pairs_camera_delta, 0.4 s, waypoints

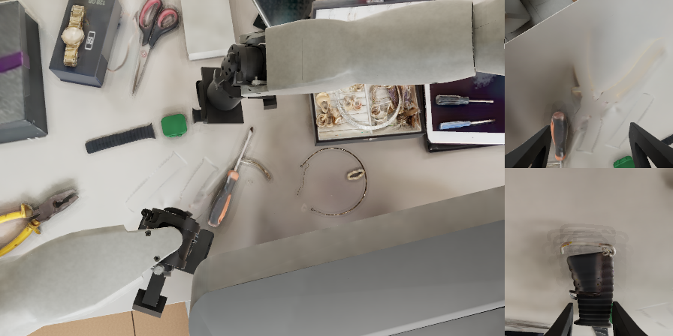R -85 -104 999, -38 25 89, 13 97 -21, 30. L -126 124 856, -11 18 98, -94 -33 -5, 63. Camera 992, 0 -20 -98

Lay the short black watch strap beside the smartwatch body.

R: position x=+1 y=-1 z=+5 rotation rx=+0.0 ry=+0.2 rz=+0.2 grip=+19 | L: position x=+0 y=+0 z=+0 grip=+1
